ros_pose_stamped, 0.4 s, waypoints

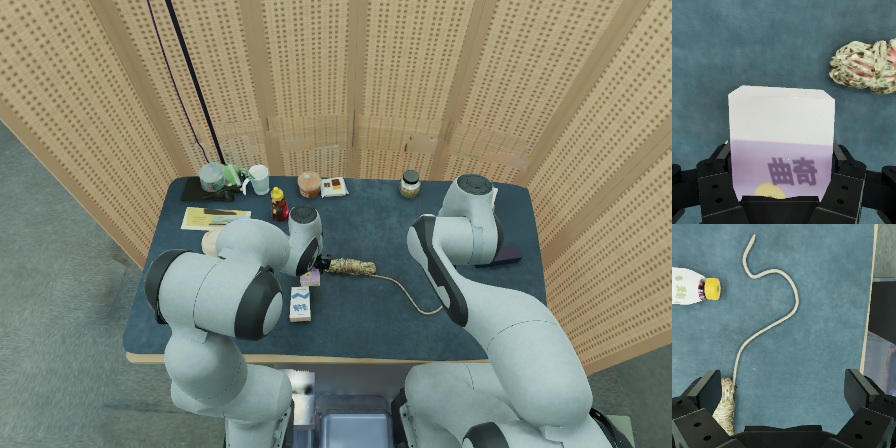R 328 -248 313, -1 0 -100, -100 -1 1, 85. L 403 111 100, 0 0 -100, 3 -100 0, 56. Camera -150 32 1229, 55 0 -84, 0 -100 0
right_pose: {position: {x: 0.3284, y: -0.2475, z: 0.3132}, orientation: {x: 0.710, y: -0.704, z: -0.002, w: 0.005}}
right_gripper: {position: 0.0849}
left_pose: {position: {x: 0.4029, y: 0.1111, z: 0.1002}, orientation: {x: -1.000, y: -0.016, z: 0.002, w: 0.001}}
left_gripper: {position: 0.0558}

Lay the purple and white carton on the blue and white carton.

left_pose: {position: {x: 0.3461, y: 0.1342, z: 0.0923}, orientation: {x: -1.000, y: -0.016, z: 0.001, w: 0.000}}
left_gripper: {position: 0.0158}
